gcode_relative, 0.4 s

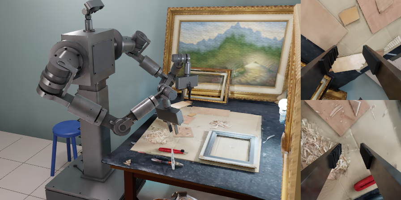R 487 -26 63, 17 26 -95, 90 -43 4, 39. L 441 456 108, 0 0 -100, -68 -73 0, 50. Camera 935 -1679 884, -32 88 -34, 94 34 0

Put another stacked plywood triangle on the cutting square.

T1 G91 G1 X-49.7 Y-92.6 Z0.6 A-5.4 B1.5 C14.4 S38.7
T2 G91 G1 X0.0 Y0.0 Z0.0 A0.0 B0.0 C0.0 S49.2
